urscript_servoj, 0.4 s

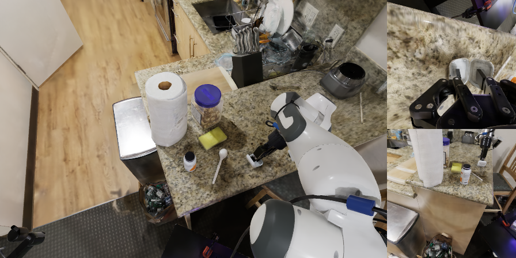R joints -3 19 1 -105 21 97 -61, 512 73 26, -42 36 -83, -64 53 56, 36. Camera 102 179 804, 49 21 -85, 39 -92 0
servoj([-0.0485, 0.3268, 0.0184, -1.8306, 0.3584, 1.6892, -1.0604])
rq_move(154)

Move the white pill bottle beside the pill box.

servoj([-0.0566, 0.3182, 0.0025, -1.7303, 0.3443, 1.5895, -1.0227])
rq_move(181)
